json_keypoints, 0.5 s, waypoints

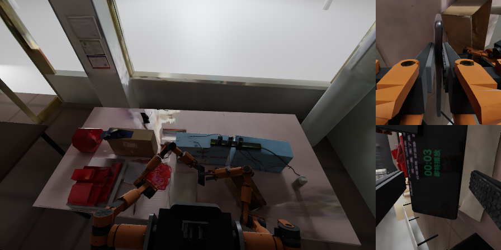R 451 -68 213, 1 87 -50, -1 -50 -87, 70. L 509 -32 226, -18 -70 -69, 0 -70 71, 7. Camera -95 13 1419, 66 4 -75, 6 -100 -1
{"right": {"points": [449.5, -171.6, 273.3, 451.3, -45.1, 252.5, 450.5, -90.2, 174.2]}, "left": {"points": [531.1, 51.8, 309.3, 509.4, -41.9, 236.2, 509.4, -22.6, 216.7]}}

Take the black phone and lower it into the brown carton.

{"right": {"points": [449.7, -148.6, 274.5, 451.5, -22.5, 249.3, 450.9, -72.1, 171.2]}, "left": {"points": [531.4, 54.6, 307.5, 509.8, -36.0, 231.1, 509.8, -21.8, 217.0]}}
